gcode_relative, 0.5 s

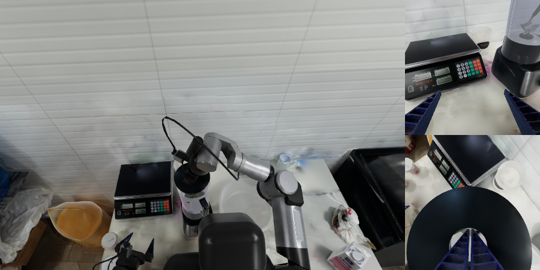R 411 81 416, 24 35 -91, 82 -57 0, 6. L 239 317 201, 92 -27 -29, -29 -96 -3, 103. Camera -66 39 1222, 67 -3 -74, -6 -100 -2

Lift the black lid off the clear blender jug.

T1 G91 G1 X0.3 Y-0.2 Z-0.4 A0.1 B0.2 C0.0 S46.3
T2 G91 G1 X0.0 Y0.0 Z0.0 A0.0 B0.0 C0.0 S100.0
